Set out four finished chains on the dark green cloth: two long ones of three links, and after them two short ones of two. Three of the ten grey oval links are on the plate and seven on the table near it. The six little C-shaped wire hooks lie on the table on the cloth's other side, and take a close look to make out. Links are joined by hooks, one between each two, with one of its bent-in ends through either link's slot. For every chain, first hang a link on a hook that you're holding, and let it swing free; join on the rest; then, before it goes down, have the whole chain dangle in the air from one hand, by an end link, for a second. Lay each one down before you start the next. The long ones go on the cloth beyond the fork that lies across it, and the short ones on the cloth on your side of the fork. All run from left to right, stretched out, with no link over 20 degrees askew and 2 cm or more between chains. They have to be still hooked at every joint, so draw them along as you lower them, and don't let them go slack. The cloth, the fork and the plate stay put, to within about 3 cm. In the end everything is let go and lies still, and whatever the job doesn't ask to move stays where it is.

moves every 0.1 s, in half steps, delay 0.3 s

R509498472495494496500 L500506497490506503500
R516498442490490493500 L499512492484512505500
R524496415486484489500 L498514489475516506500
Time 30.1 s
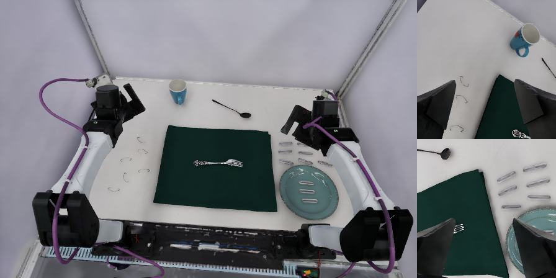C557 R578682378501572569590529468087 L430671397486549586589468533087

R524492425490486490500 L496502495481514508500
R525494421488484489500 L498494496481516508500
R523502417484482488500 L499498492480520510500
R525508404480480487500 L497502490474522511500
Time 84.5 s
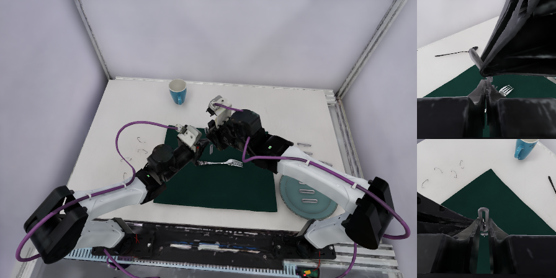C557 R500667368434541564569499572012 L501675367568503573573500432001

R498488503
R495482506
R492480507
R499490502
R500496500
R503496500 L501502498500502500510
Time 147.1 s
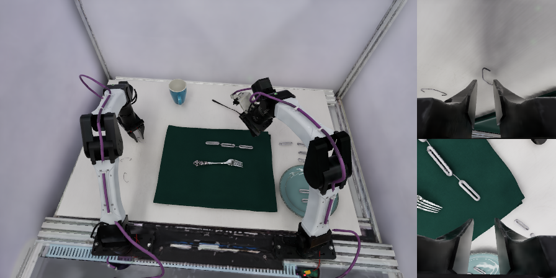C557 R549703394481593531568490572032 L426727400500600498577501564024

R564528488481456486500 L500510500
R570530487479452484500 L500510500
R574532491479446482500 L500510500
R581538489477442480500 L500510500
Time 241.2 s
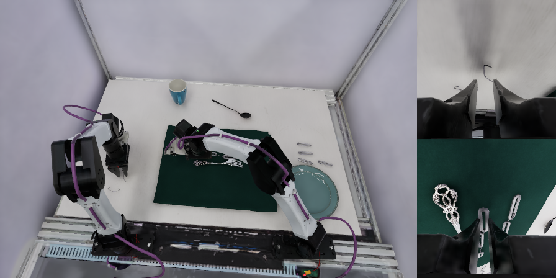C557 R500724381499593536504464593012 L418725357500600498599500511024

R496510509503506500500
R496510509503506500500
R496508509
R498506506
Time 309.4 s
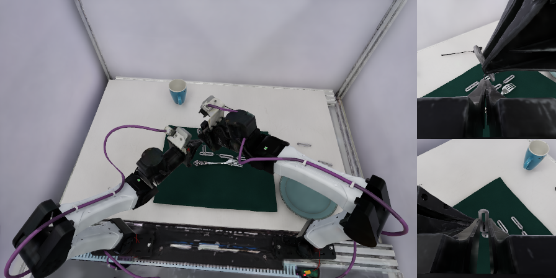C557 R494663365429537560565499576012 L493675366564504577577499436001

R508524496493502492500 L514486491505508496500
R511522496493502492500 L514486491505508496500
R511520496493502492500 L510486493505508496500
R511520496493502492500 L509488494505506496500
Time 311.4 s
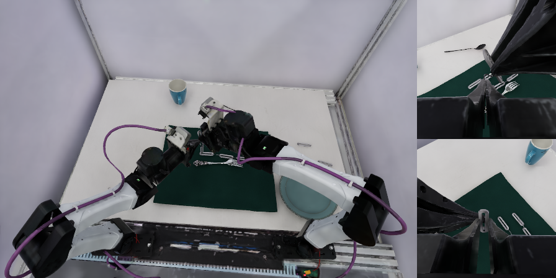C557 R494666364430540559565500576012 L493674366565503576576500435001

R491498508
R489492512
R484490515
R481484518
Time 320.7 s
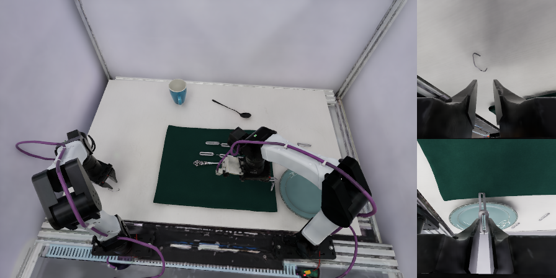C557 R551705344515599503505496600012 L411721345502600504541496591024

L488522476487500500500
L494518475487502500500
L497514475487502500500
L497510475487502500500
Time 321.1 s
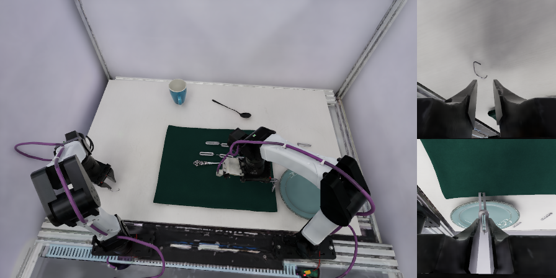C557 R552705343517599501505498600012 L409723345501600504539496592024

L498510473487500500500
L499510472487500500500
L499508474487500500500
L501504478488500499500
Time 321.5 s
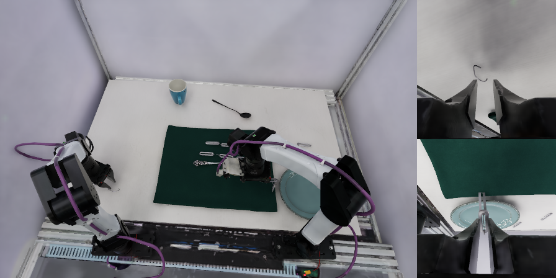C557 R552705343517599501505498600012 L408724346501600504540496592024

L501502486493500500500
L502500491
L502496497
L501498498
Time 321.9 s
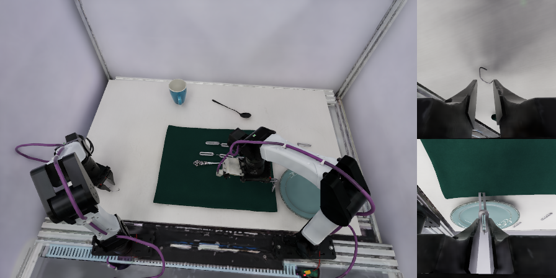C557 R552705343517599501505498600012 L408726343501600500540500592024

hold
hold
hold
hold
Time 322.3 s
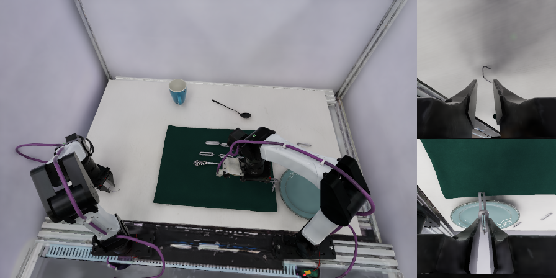C557 R552705343517599501505498600012 L408725342501600498540501592024

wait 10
R487504500
R474506501
R458510503
R444514505
R435516506
R431516505
R425518506502506501500
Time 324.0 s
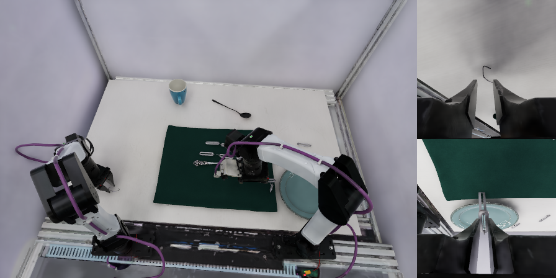C557 R548706343517598501502498600012 L408725342501600499540501592024

R422520506502508501500
R425528506502508501500
R428536506503508500500
R434546505503508500500
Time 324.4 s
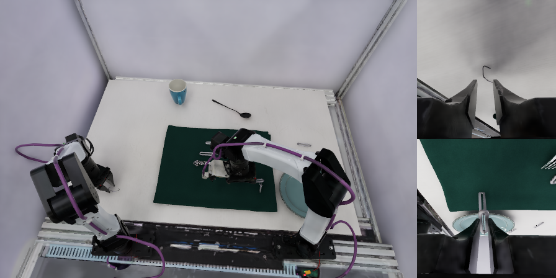C557 R538708343518598501501499600012 L408725342501600499540501592024

R432552507503508502500
R433552509505508504500
R432548511505506504500
R432542511504506505500
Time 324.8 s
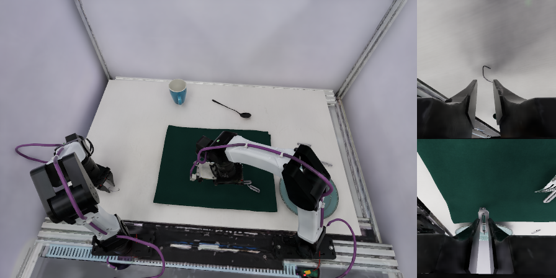C557 R529713343519598500502500600012 L408725342501600499540501592024

R433536509504506505500
R451526508504506505500
R458522506505506504500
R462522504503506502500
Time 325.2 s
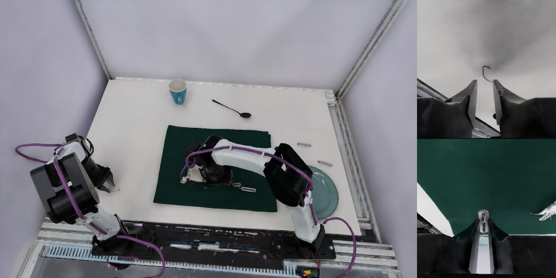C557 R520720344519598500502499600012 L408725342501600499540501592024

R466518505503506502500
R469522504
R474520501
R475516503
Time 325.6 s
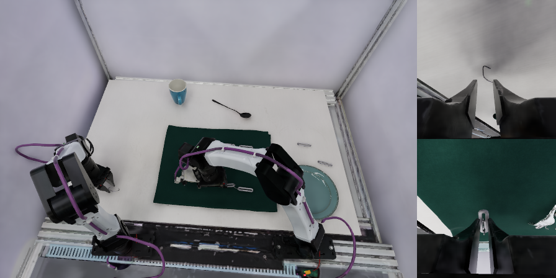C557 R516723345519598501503498600012 L408725342501600499540501592024

R473516502
R473516502
R476514502
R477514500
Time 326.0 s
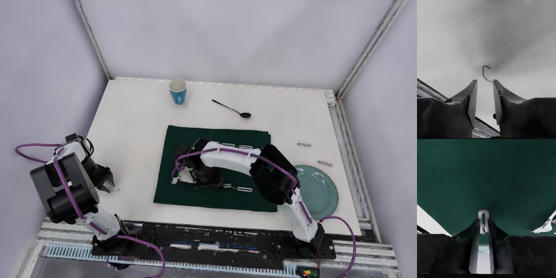C557 R513724345519598501503498600012 L408725342501600499540501592024

R478512499
R482510501
R486508499
R491508498
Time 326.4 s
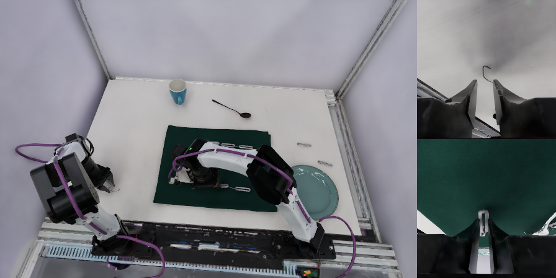C557 R510726346518598502503498600012 L408725342501600499540501592024

R494508498
R494508498
R494508498
R494506498
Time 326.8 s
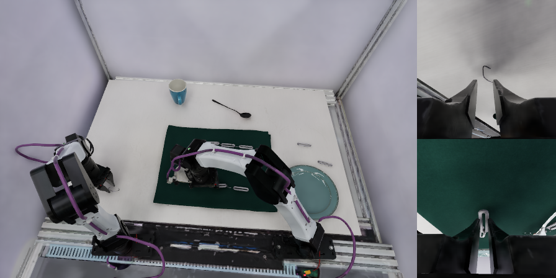C557 R509726346517598502504497600012 L408725342501600499540501592024

R494504498
hold
hold
hold
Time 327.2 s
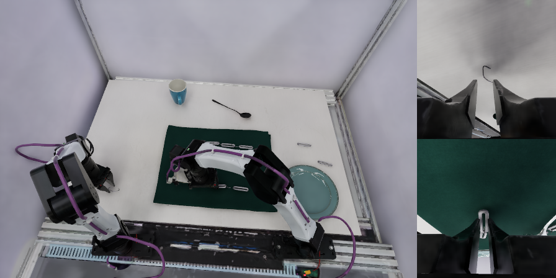C557 R508727346518598502505497600012 L408725342501600499540501592024

hold
hold
R502500501500498500514
R502500501500498500507
R502500501500498500505
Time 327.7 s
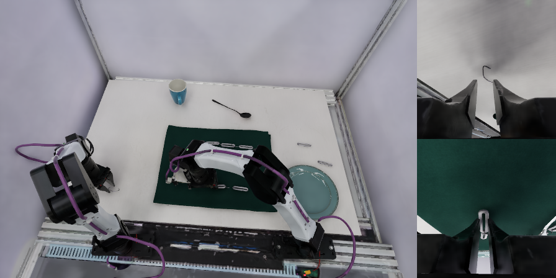C557 R508727346518598502505497600012 L408725342501600499540501592024

hold
hold
hold
hold
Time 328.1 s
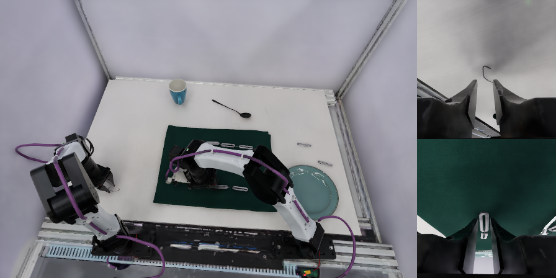C557 R508727346518598502505497600019 L408725342501600499540501592024

R500484500
R498466499
R497432500502500504500
R497402500505500506500
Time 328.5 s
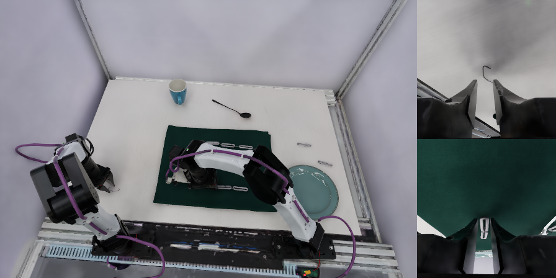C557 R508727346518598502505497600019 L408725342501600499540501592024

R500406497509512514500
R502414497510524523500
R506428495514536528500
R512446494513542530500
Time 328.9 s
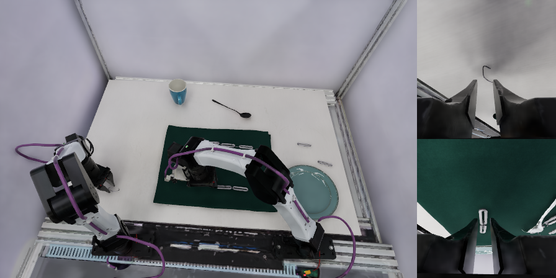C557 R507720346517599502505497600019 L408725342501600499540501592024

R514460498513546530504
R511464506515550534500
R510462510515550536505
R507460510517550538500
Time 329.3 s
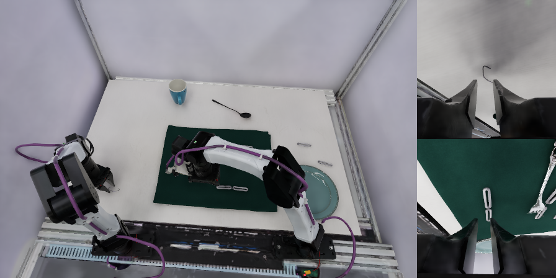C557 R509712344508599505517493598020 L408725342501600499540501592024

R507458510517550540500
R507460510517550540500
R510462510515550539500
R509460512518552539500
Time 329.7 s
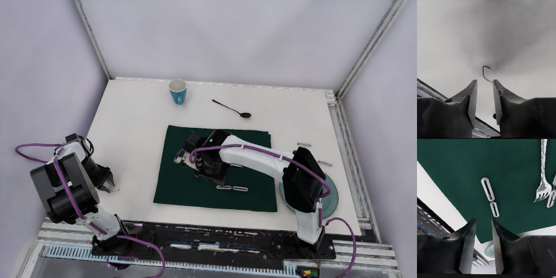C557 R514707343497599511540491591024 L408725342501600499540501592024

R508460513518552539505
R509462512518550539505
R516452515518546536507
R525444517516542532500
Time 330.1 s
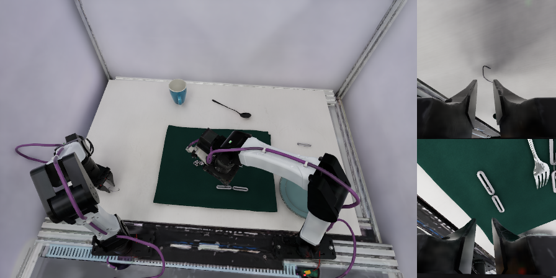C557 R518702342486597518560493580026 L408725342501600499540501592024

R518454519515532524500
R508470519511522516500
R501490516507514510500
R498500516505510506500
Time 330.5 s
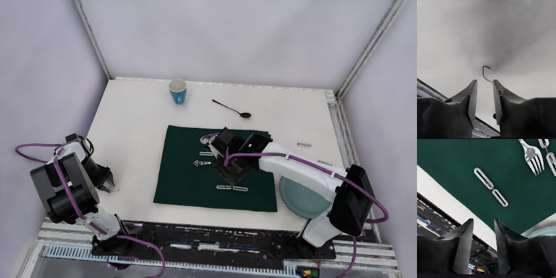C557 R521697341479594526572498569032 L408725342501600499540501592024

R498502516506510505500
R498500516506508505500
R496498515506508505500
R498496513506506505500
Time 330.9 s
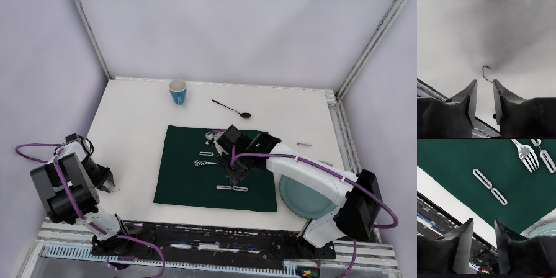C557 R522694342476593528575499566032 L408725342501600499540501592024

R498494509505504504500
R499496504
R500494500
R500496500
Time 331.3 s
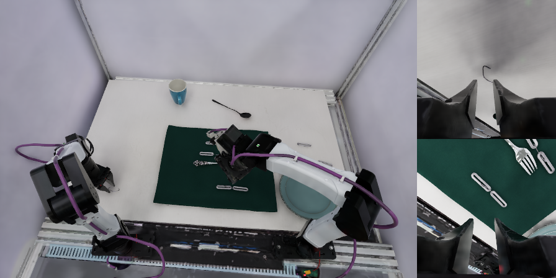C557 R522695343476592531578499563032 L408725342501600499540501592024

hold
hold
hold
R496514499496484492500
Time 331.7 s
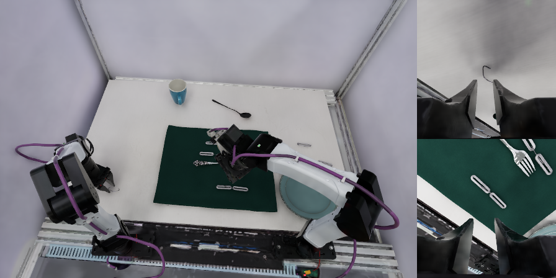C557 R522694344476592532578499563032 L408725342501600499540501592024

R489528502491470486500
R483540502488458479500
R475550503484450475500
R474548501484444475500
R474542495484442475500
R475540493482440474500
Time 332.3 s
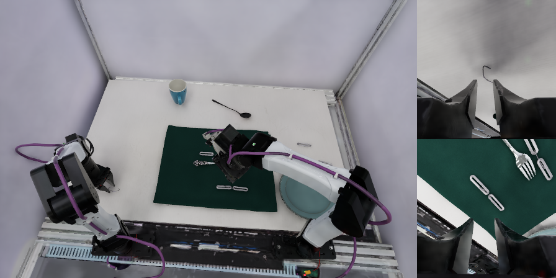C557 R521698345478594528571496570032 L408725342501600499540501592024

R476542492481440473500
R477546488481440473500
R482548484479440472500
R486548482478440473500
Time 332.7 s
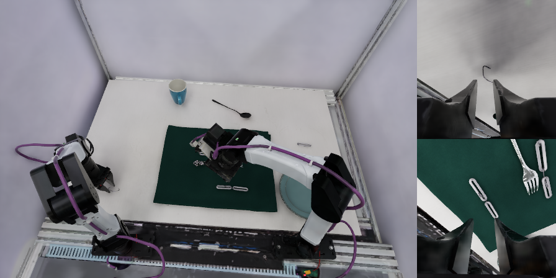C557 R516705348485597518551493586032 L408725342501600499540501592024

R485548484478440473500
R492536481481454478500
R496534479483466482500
R501530478487474488500
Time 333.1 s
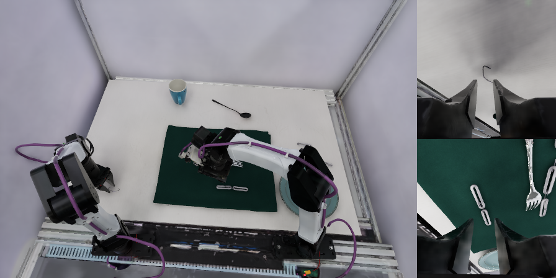C557 R513712349493599509528494596032 L408725342501600499540501592024

R499528482487480490500
R498530483489482492500
R496532482489484492500
R495532484489486492500
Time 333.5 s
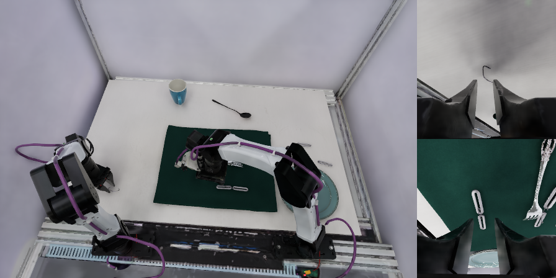C557 R513716348498600505517495598032 L408725342501600499540501592024

R493532482489486494500
R492534484489486494500
R492528484491488496500
R495524484491490496500
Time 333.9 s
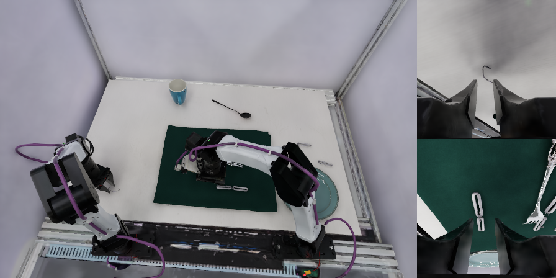C557 R513718348500600503513497599032 L408725342501600499540501592024

R496520482491492496500
R497518480491492496500
R497518480489492494500
R499518482489492494500
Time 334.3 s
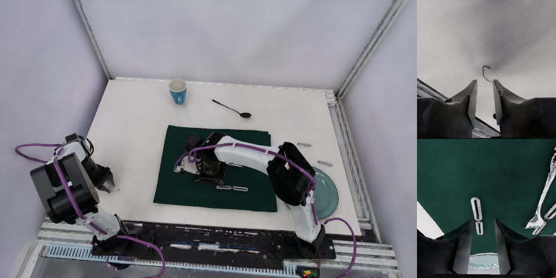C557 R512720349500600503511497599032 L408725342501600499540501592024

R499516482491492496500
R500506487492496497500
R500496493
R502494497
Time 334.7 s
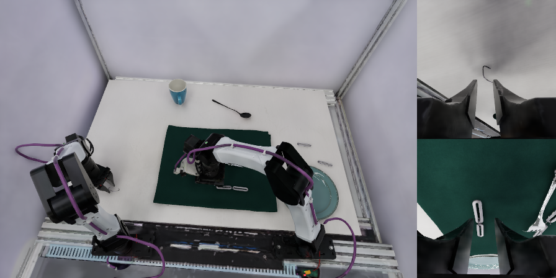C557 R512722348501600502509498600032 L408725342501600499540501592024

R503494500
hold
hold
hold
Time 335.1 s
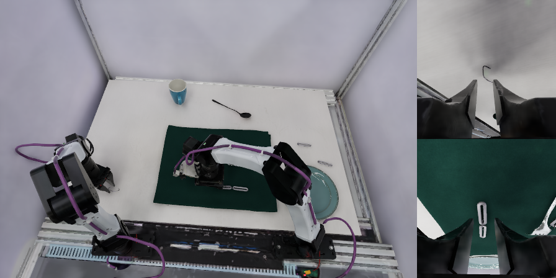C557 R512722346502600499507501600032 L408725342501600499540501592024

hold
hold
R497506500
R496512499
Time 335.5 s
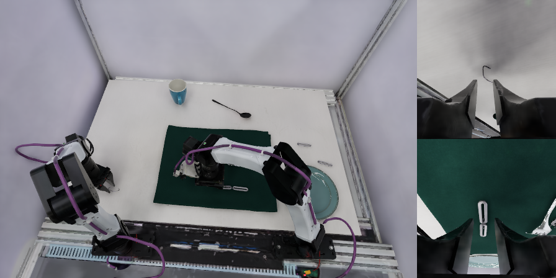C557 R512722346503600498507501600032 L408725342501600499540501592024

R495518496
R494522498
R494520498
R494522498
R497526498
R498526496
R501528496
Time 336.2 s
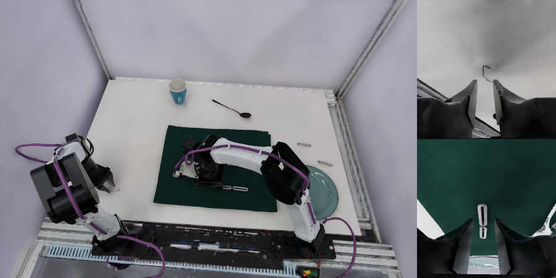C557 R512724346503600498507502600032 L408725342501600499540501592024

R501526496
R501522496
R502518494
R502516494
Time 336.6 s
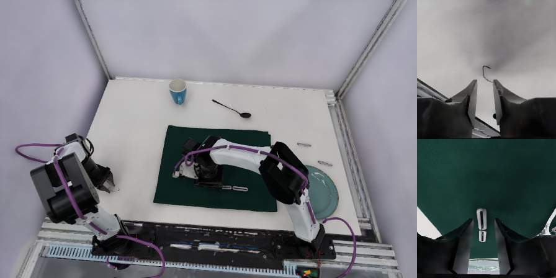C557 R511725346502600499507501600032 L408725342501600499540501592024

R502516494
R502514494
R502512494
R500508497
